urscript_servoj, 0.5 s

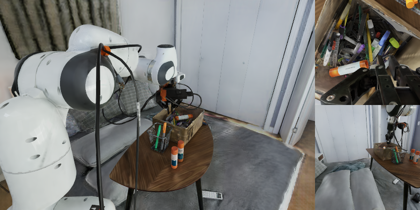R joints 36 5 -30 -109 4 126 -27, 631 84 145, 18 3 -98, -53 85 -7, 15. Camera -55 -319 603, 72 51 -47, 57 -82 -2
servoj([0.6266, 0.0911, -0.5159, -1.9057, 0.0733, 2.2061, -0.4667])
rq_move(211)

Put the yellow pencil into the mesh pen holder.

servoj([0.5725, 0.3101, -0.5071, -1.6239, 0.1525, 2.0189, -0.5826])
rq_move(209)
